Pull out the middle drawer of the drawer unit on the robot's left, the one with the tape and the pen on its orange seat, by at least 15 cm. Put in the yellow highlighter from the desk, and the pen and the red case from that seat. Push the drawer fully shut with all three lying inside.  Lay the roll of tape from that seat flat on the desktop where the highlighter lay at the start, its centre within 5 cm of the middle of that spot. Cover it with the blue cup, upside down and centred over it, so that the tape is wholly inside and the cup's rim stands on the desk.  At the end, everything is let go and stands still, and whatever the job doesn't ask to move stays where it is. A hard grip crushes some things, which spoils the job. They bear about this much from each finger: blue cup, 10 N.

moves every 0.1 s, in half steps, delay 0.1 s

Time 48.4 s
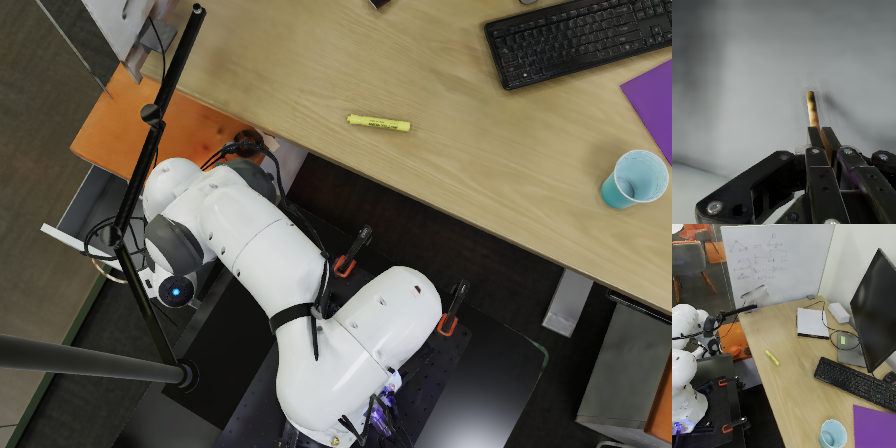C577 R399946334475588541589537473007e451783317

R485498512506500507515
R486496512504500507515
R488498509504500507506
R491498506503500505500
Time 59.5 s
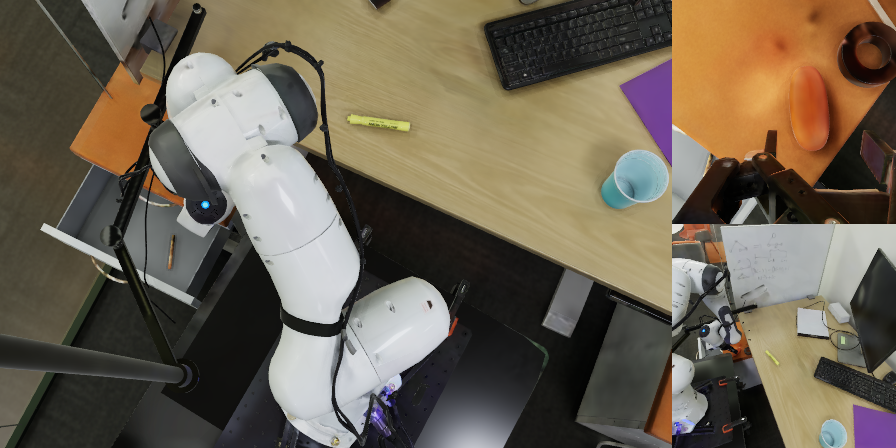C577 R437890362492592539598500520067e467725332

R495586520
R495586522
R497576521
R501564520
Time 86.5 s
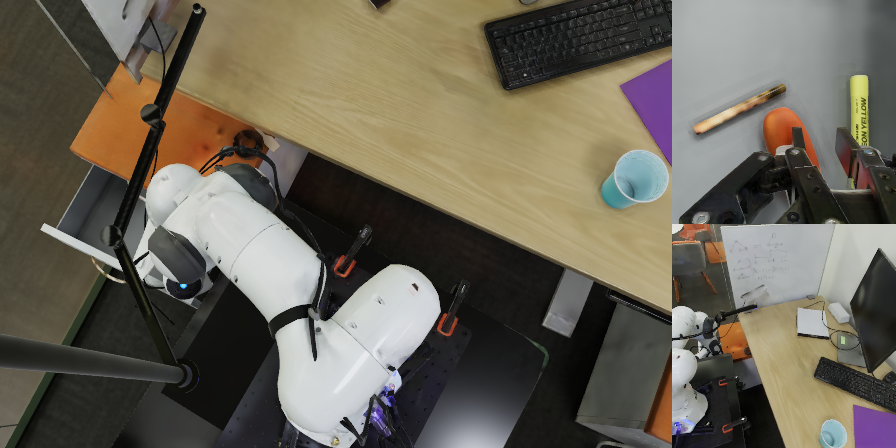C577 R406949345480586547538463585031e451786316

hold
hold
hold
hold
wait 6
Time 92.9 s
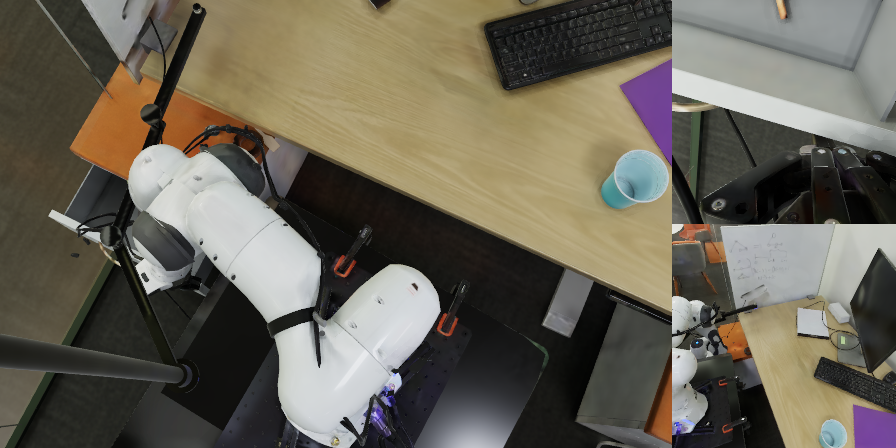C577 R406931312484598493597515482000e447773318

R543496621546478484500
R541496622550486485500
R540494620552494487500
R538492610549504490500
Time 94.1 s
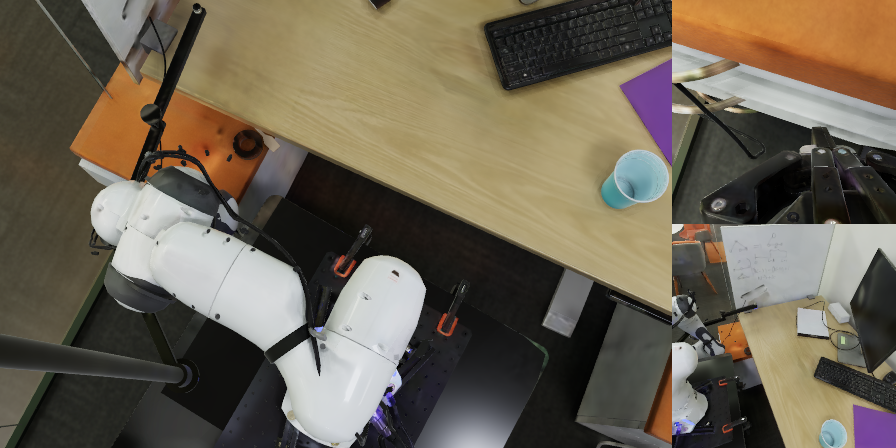C577 R421931345499589546599508487000e436767304

R510490555525506502500
R505492546519504501500e500502502
R503494536513504503500e503502505
R503494536511504503500
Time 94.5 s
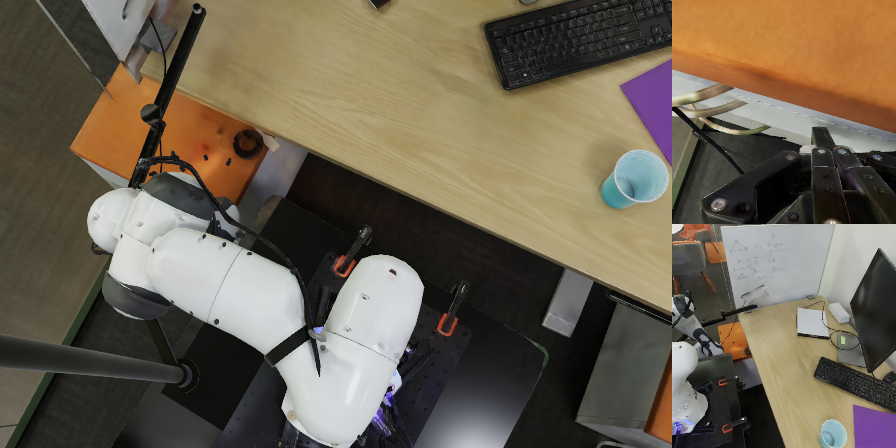C577 R421931347500585552599508487000e435766303

R503494536507504504500
R503494536507504502500
R503494536507504502500
R503494536507504502500
R503494536507504502500
R493494504501500504500
R482492471495496503500
R481486457487494505500
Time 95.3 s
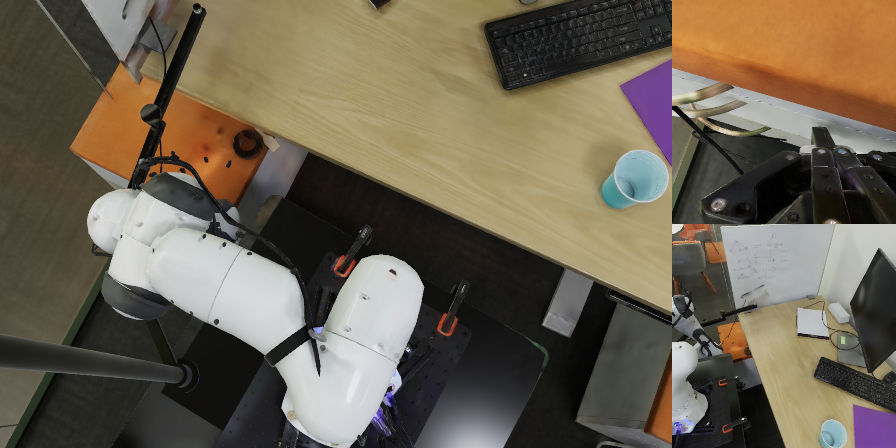C577 R422931347500585552599508487000e435766303

R479478448479492505500
R495464448466492504500e518448547
R514452451457492503500e532438570
R542434454449494501500
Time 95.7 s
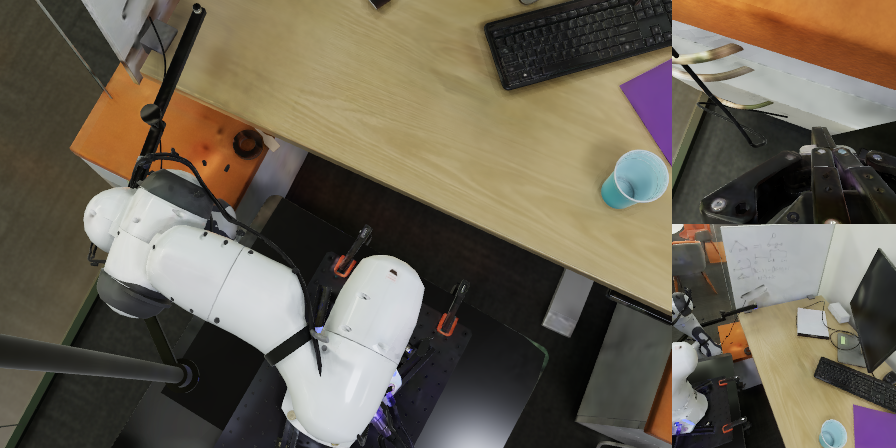C577 R421928338497591542599507492000e436761306

R562420458446496499500
R563410465451500500500
R557402471459504500500
R540396480469506502500
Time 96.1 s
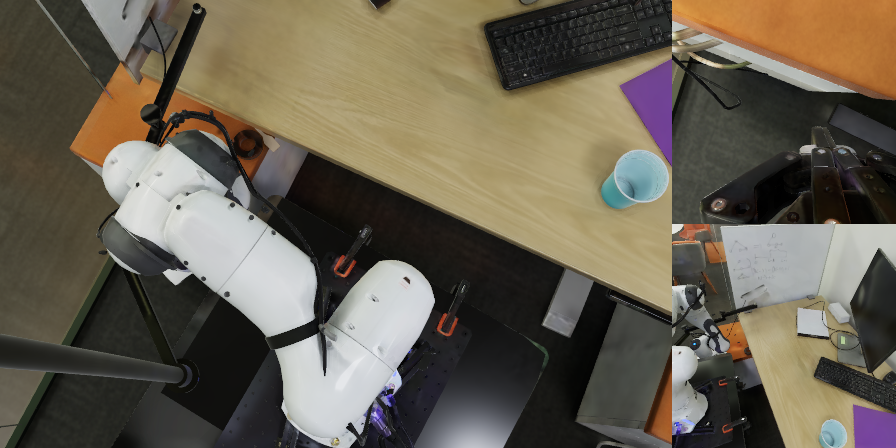C577 R429919334498598521600504492000e443752316

R529390484478508503500
R516398498489510505540
R511406510497512505540
R512422538509516502540
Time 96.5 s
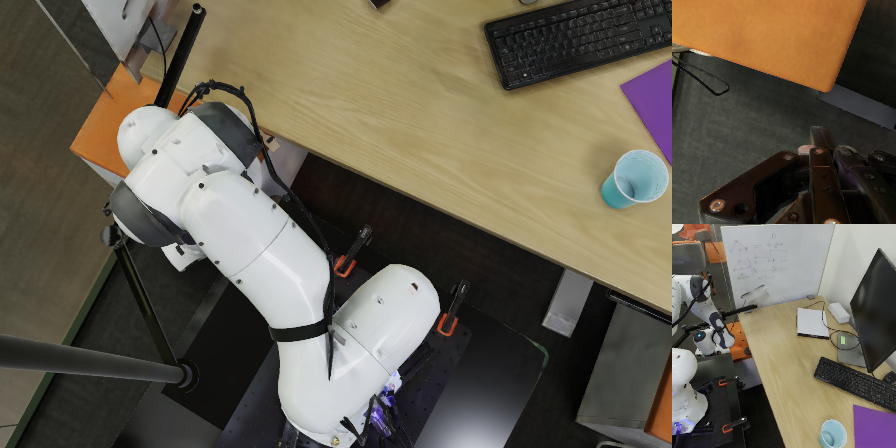C577 R435904333498599512599503486012e449739322

R511436561521520501540
R518450603540526496540e490446468
R521460631554530495540e472462453
R527464650565528488540
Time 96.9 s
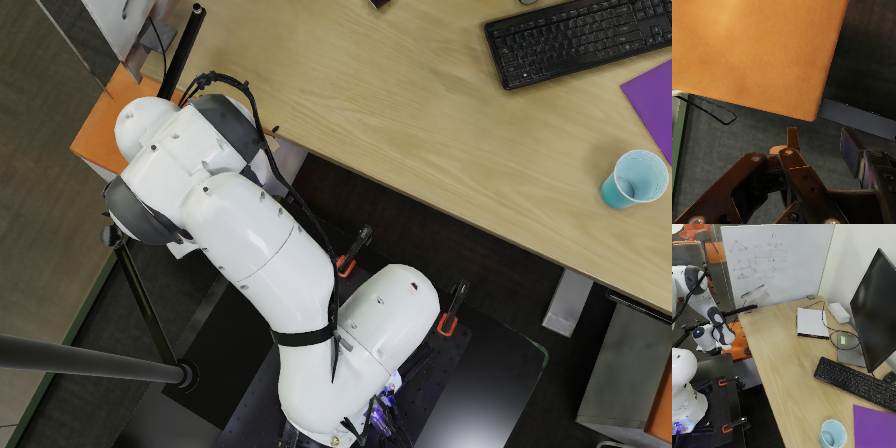C577 R438897344501596526597506475048e449731319

R533462663570526484540
R529462658567522481531e453510444
R526466646561520480522e463522460
R525480624548518480513
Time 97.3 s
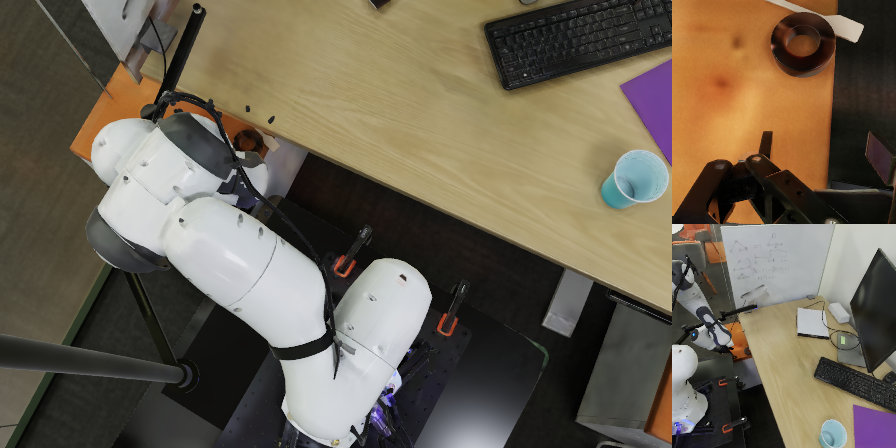C577 R443891364513583554593508465079e444729312

R525494609539516482500
R511512586527510485500
R497526571518506489500
R484530551511502493500
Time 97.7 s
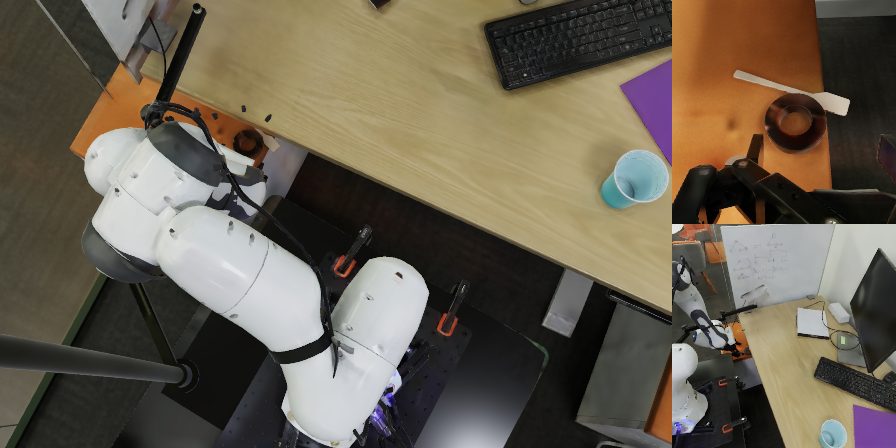C577 R449888378527569567590506457088e441732310

R479526538507500496500
R477522531
R476516527
R473514525
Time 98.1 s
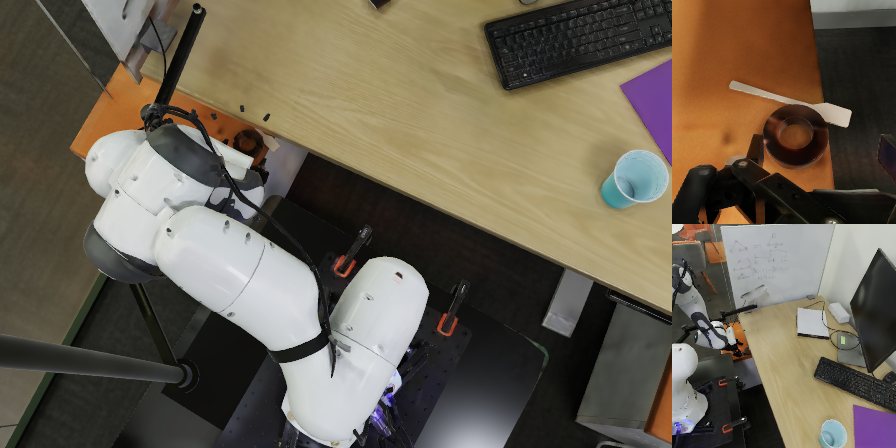C577 R450890380530567568590504456088e440735310

R475514523
R476512520
R483512515
R491508506
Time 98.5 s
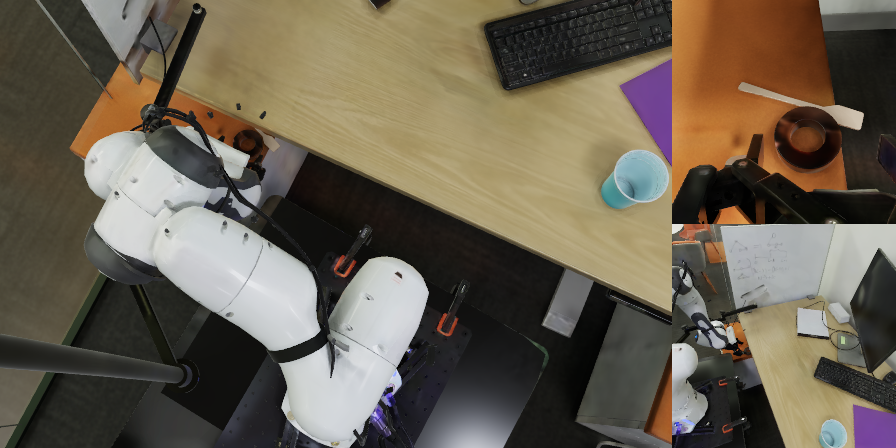C577 R447891382529566569590505457088e440737310

R497504503
hold
hold
R501496498
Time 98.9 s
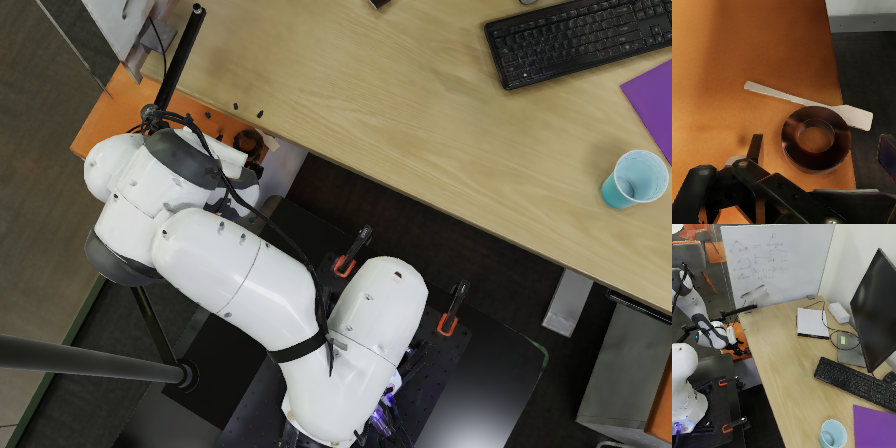C577 R447892383529566570590505458088e439739310

R501498496
R501498496
R501498496
R501498496
R501498496
R501496496
R501496498
R501496498
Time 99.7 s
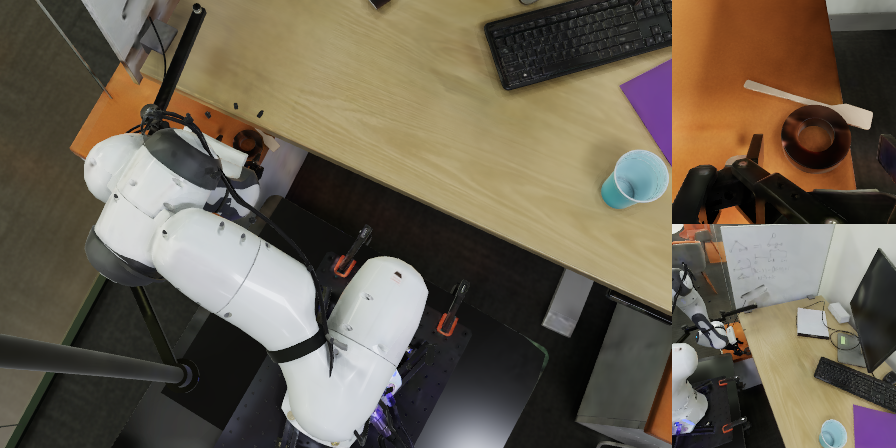C577 R446892383528566569590505458088e439738310

R502496500
R501496498
R501496498
R501496498
R503496497
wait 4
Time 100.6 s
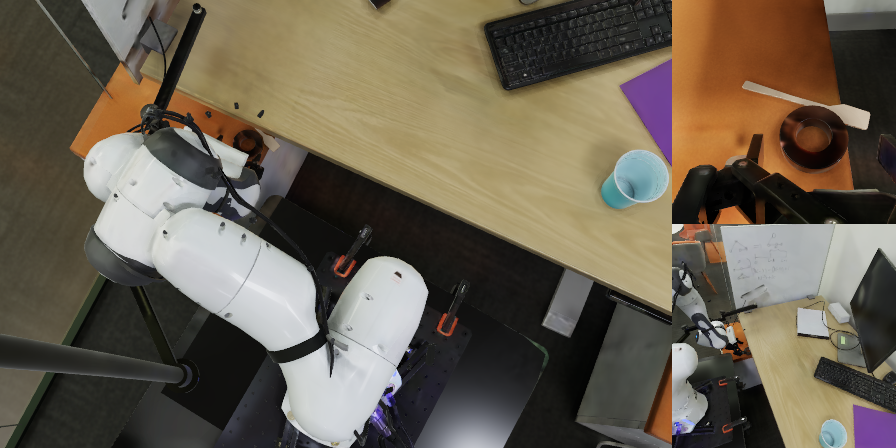C577 R447891383529567569590505457088e440738310

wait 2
R502516510501500498500
R507530519501502496500
R514546532502510491500
R517562541501514487500
R512570540501512487500
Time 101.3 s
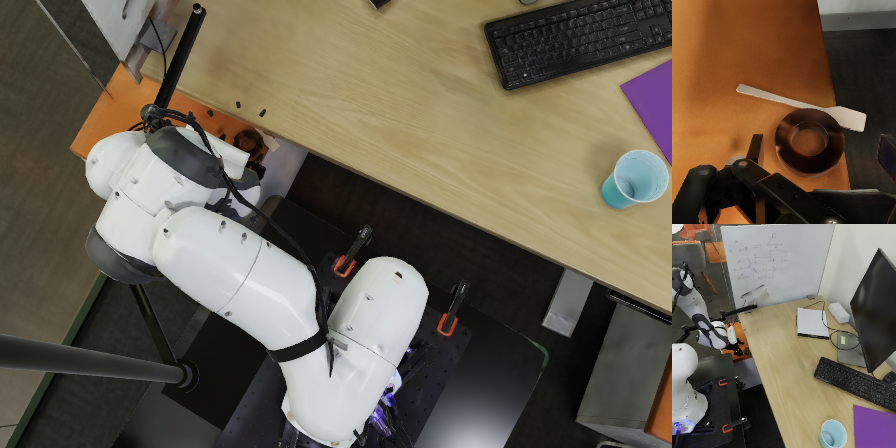C577 R449893384533566567588504453088e440740311

R507572535502506491500
R502564524502502493500
R499556519502500493500
R496542516503498495500
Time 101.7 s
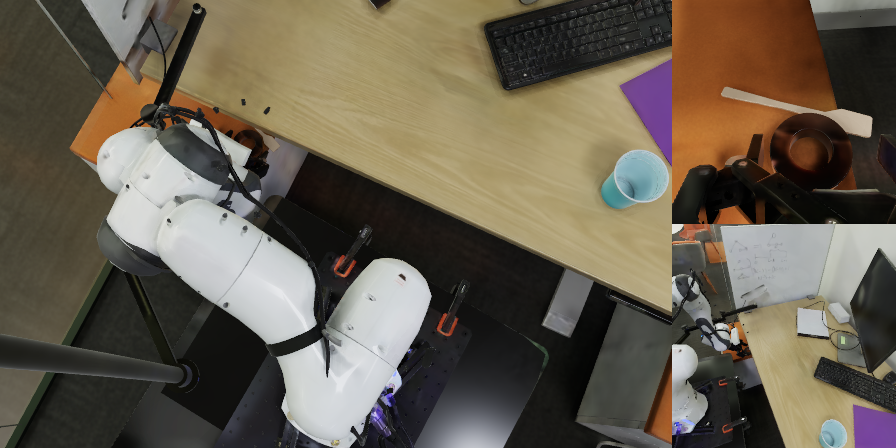C577 R451899387537566565586501449088e441746314

R493530512
R495524512503498495460
R494520510503498495460
R494520510503498495460
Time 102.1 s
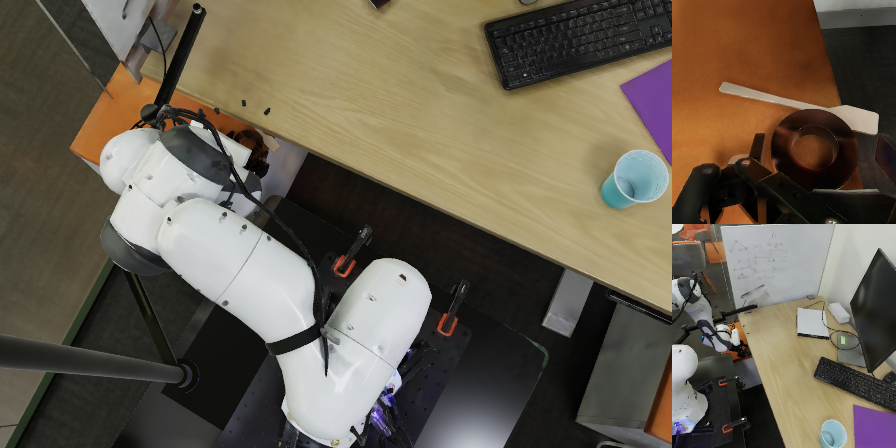C577 R451901388537566565586501450075e441748315

R496520509503498495460
R498520507501500496460
R499520502500500498460
R500520498498500500460
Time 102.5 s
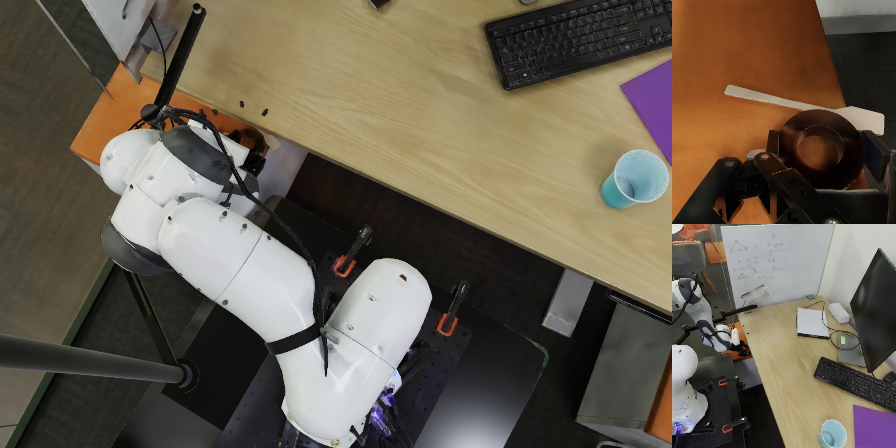C577 R450901389538564567587500450066e441749315

R501520496
R501520496
R501520496
R501520496
R500520494
R500520494
R500520494
R500520494
R500520494
R500520494
R500520494
R500520494
R502496491500496502490
R502474491503494503490
R499452486504490507490
R497432480506486509490
R501422473504488509490
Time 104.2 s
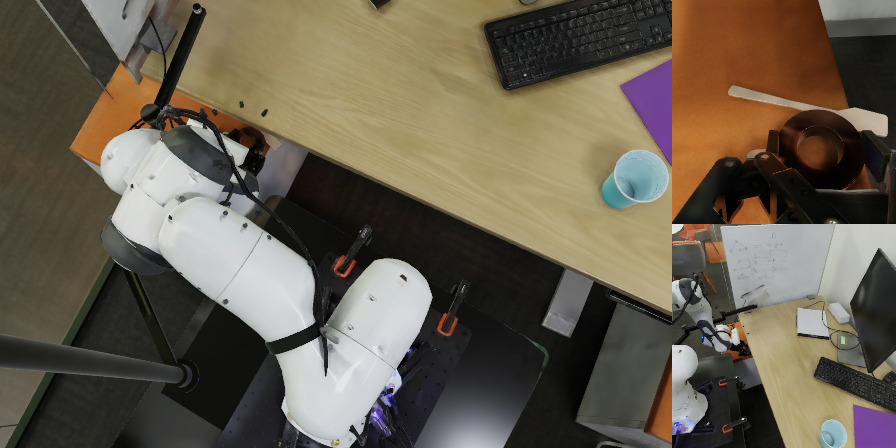C577 R450900390536563569588501453066e441748314

R508416465502490510490
R514416459496492507490
R524416455489494507490
R529404450481498507490
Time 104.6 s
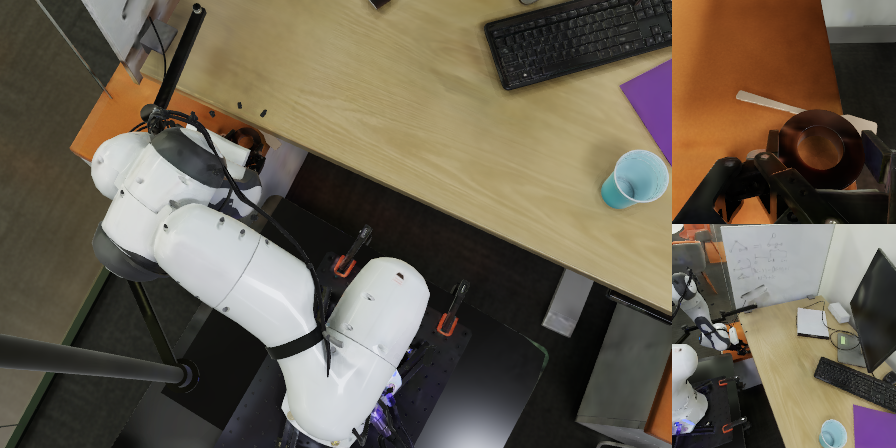C577 R450893387532564570590501457066e440741312

R531392445475502506490
R534376440469500508490
R537362433465498507490
R534362430465498509490e580330490
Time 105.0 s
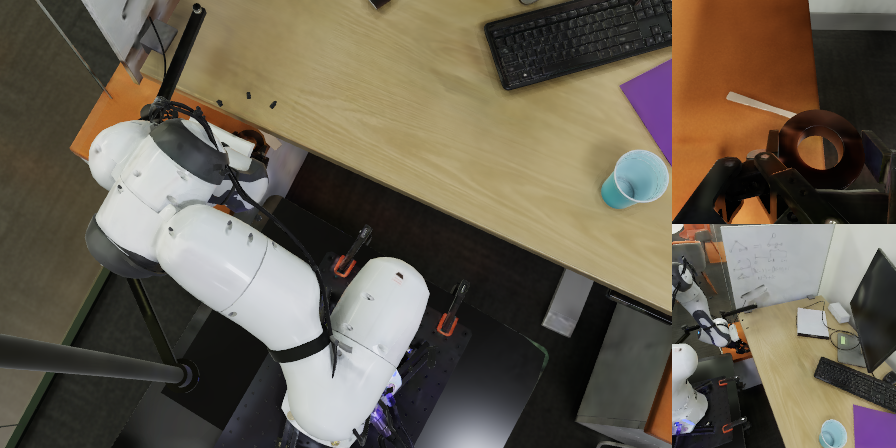C577 R453883382531572562590498457066e444728311

R531364428466498511490e590336488
R516376426472500513490
R501384423479502516490
R493390423487508516490
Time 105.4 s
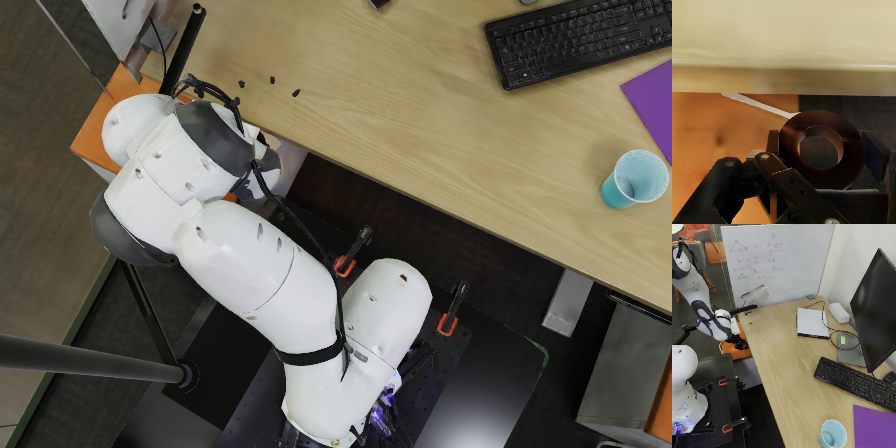C577 R454868378527580553591497459066e452712310

R489394422493512514490
R506388426499518513490
R524380430505524511490
R553376441510530506490
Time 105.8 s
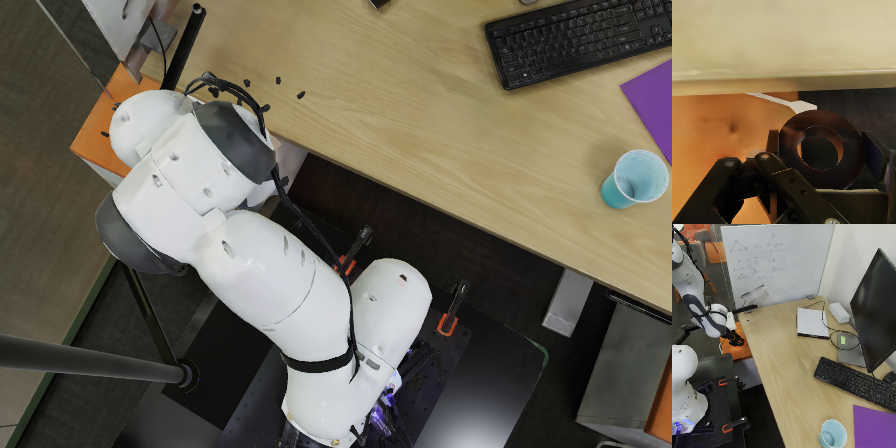C577 R452857372526582551588502452066e459700305

R576376450511532503490
R595390462510534499490
R610406470510534498490
R632426483509536494490
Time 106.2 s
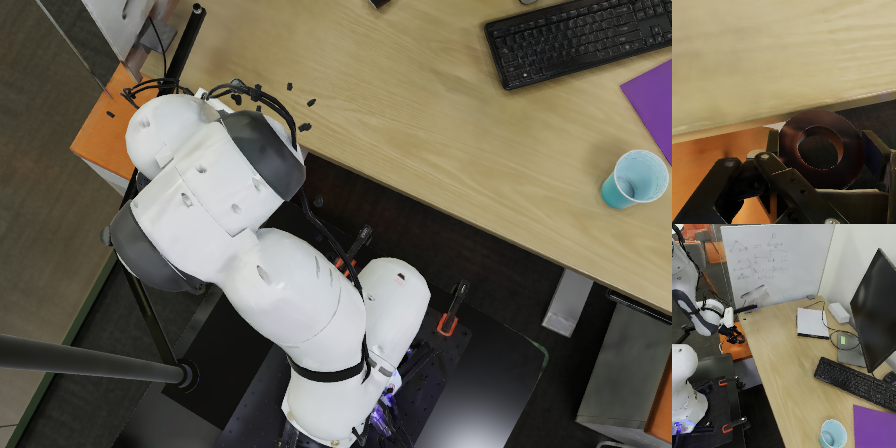C577 R462843372536578551579505439066e468690300

R647444494506538492490e575454487
R663458502506542490490e566470502
R672468510505544488490
R674474512505544488490
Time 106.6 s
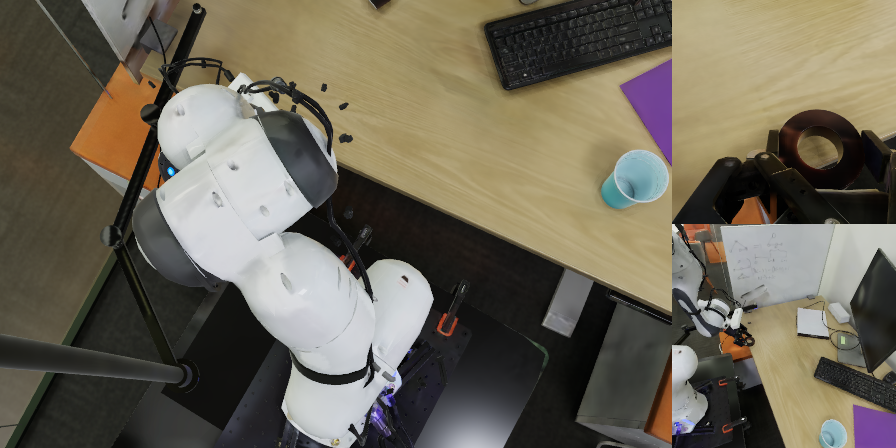C577 R485837376551572546565503424066e475686301

R670478511507542486490
R652488505507536486490
R635496505507532488490
R606508504506526490490
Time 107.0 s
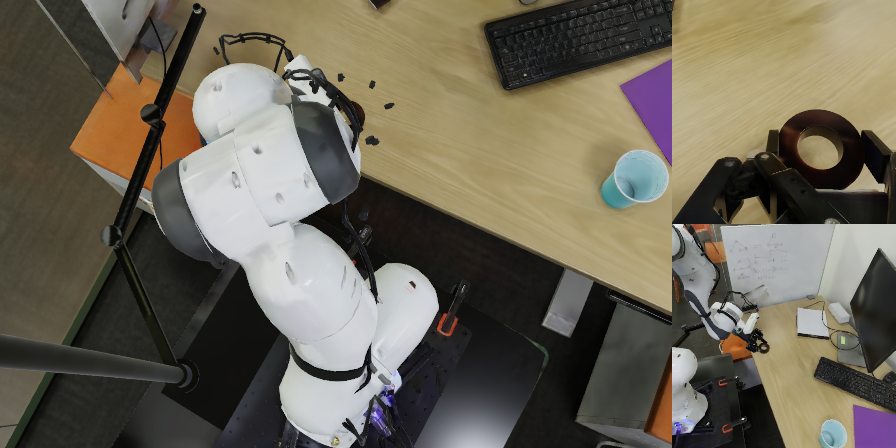C577 R511835379565566537549500413066e478687306

R584514506506522492490
R552526503507516494490
R529536499507512496490
R509542496506508500490e477534533
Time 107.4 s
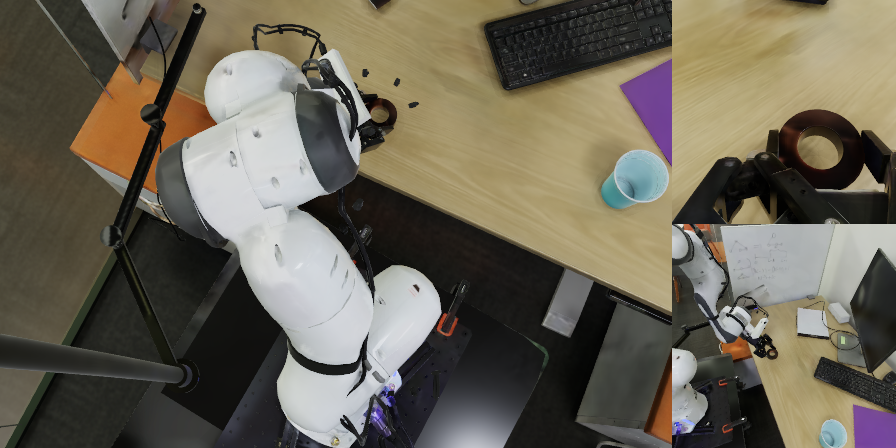C577 R522838381571563531542498409066e477691311

R499548494507506502490e479534530
R492544494507504504490
R493536496507504504490
R493522496507502504490
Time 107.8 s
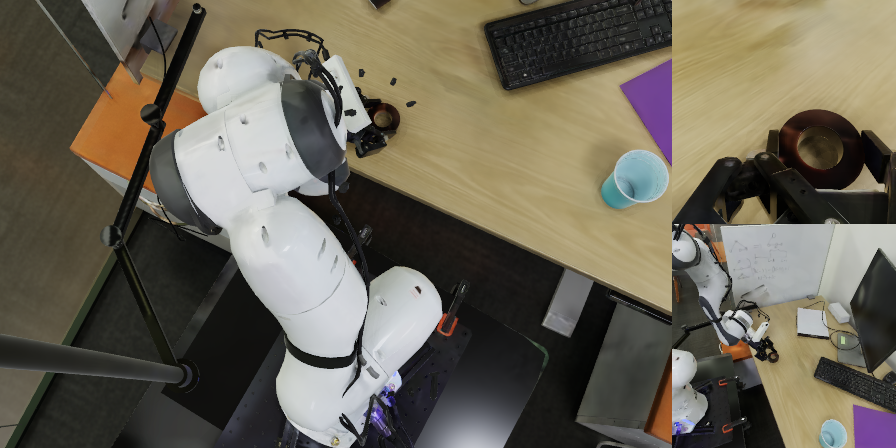C577 R523843381573562530541497409066e475696315

R493512496506502507490
R493504496506502507522
R492504494506502507522
R492504492506502507522
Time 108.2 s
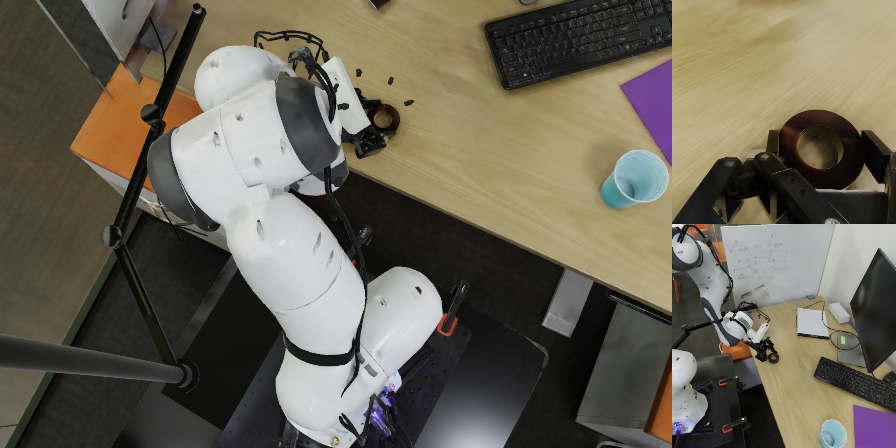C577 R523845381573561530540497409072e474698316

R492504492506502507516
R492504492504502507507
R496502493503500505500
R498500492
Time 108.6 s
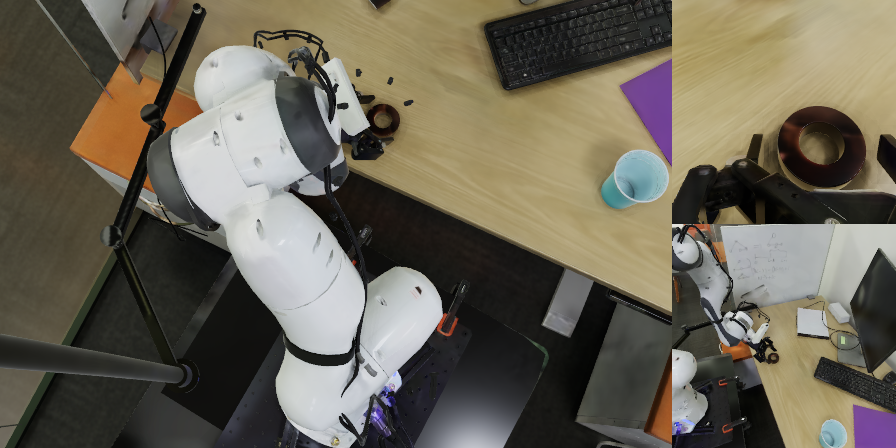C577 R522845381572562531539500408088e473698316

R502498491
R502496493
R501494498
R500494500
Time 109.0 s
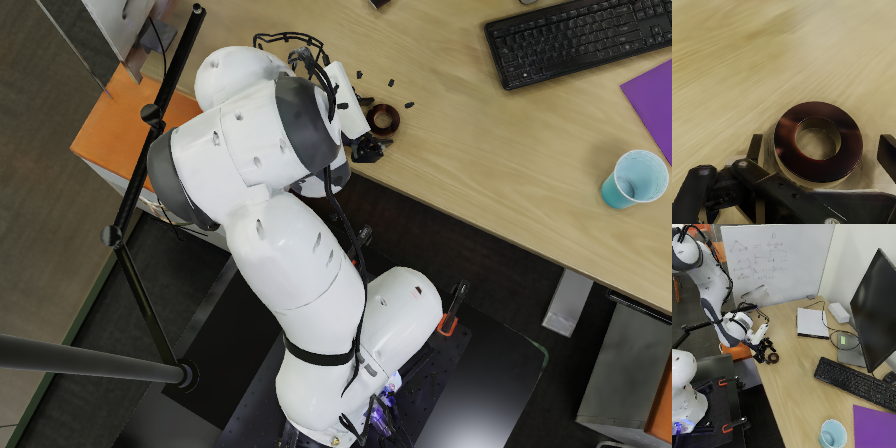C577 R522846380571563531540501408088e474698316

R500492500
R493476498
R484460494
R472438488
R466420482
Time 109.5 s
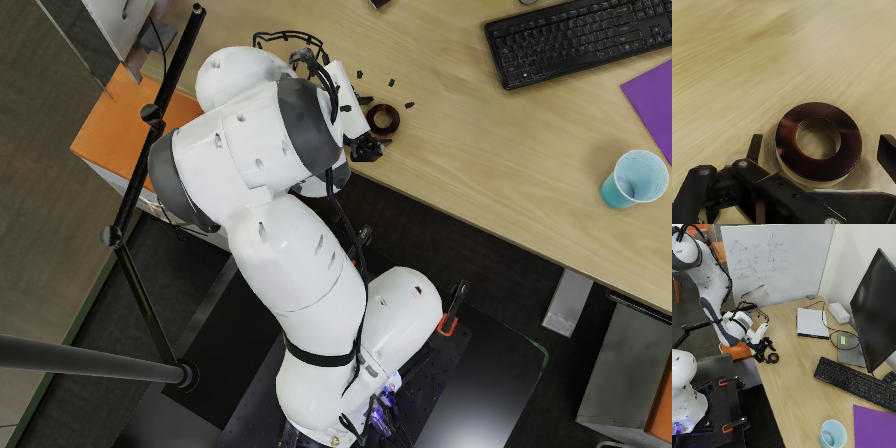C577 R520844380570564532540503408088e475695314

R470418479
R478426477497502495500
R490446478495502495500
R499466480495502495500
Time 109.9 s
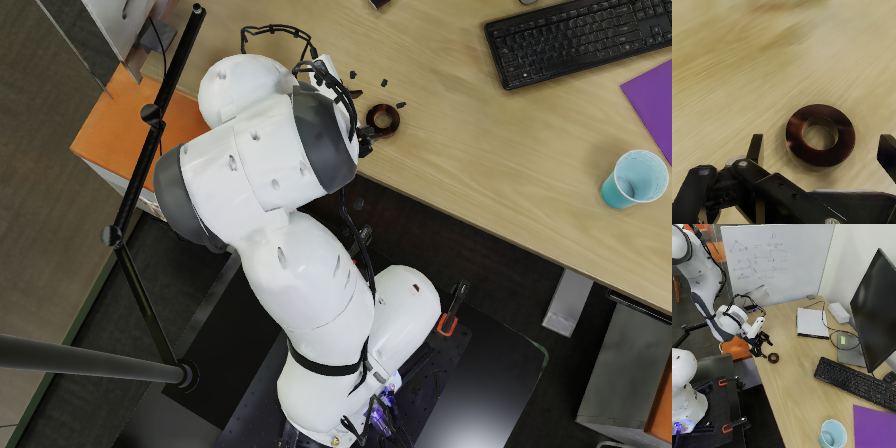C577 R515835379569564534541504409088e478689308

R506480484494502493500
R507486488494502493500
R506488492494502491500
R507488494494502493500
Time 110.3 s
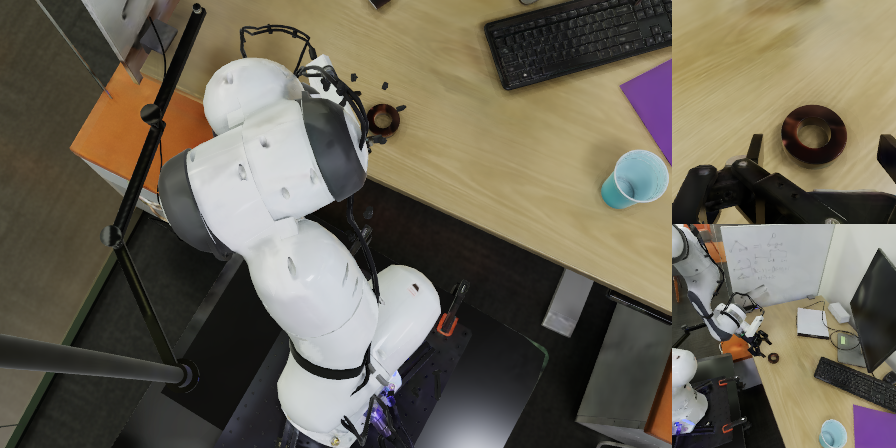C577 R515834378569564533540504409088e480687306

R503488495496502493500
R500492498
R500494500
hold
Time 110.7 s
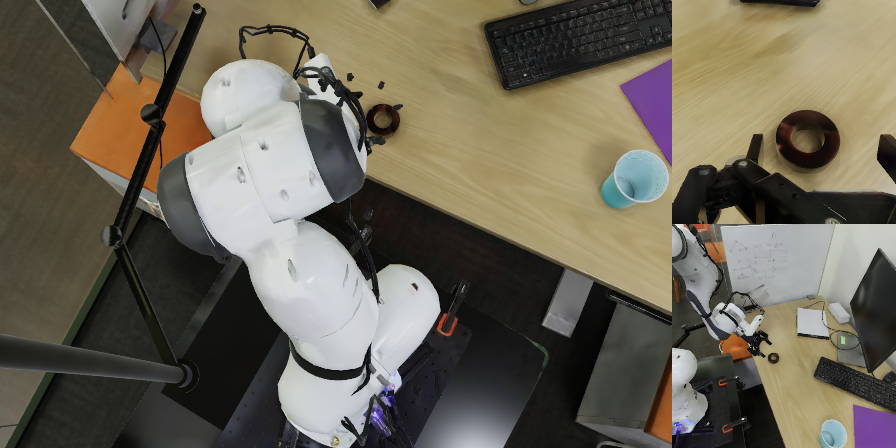C577 R515832377571562532540501408088e480687305

hold
hold
hold
R516502500500506498500
R532504498499510496500
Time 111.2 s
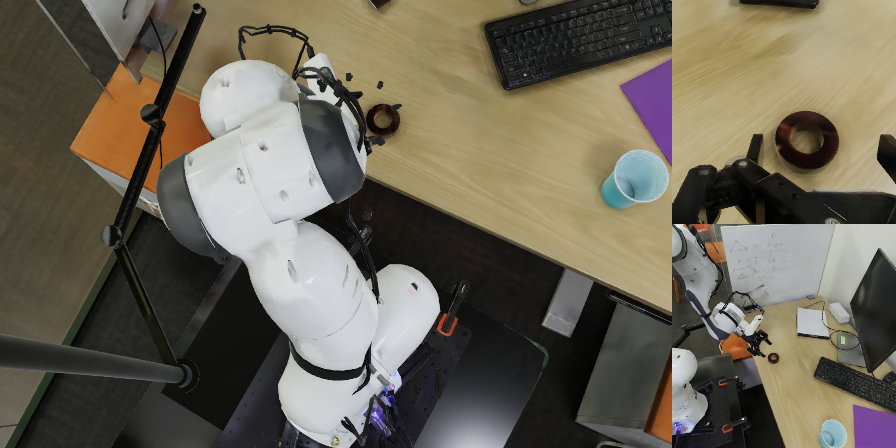C577 R516832377572562531539501408088e480687305

R565510496498520492500
R590516496498526490500
R624524492497536486500
R647530494496542483500
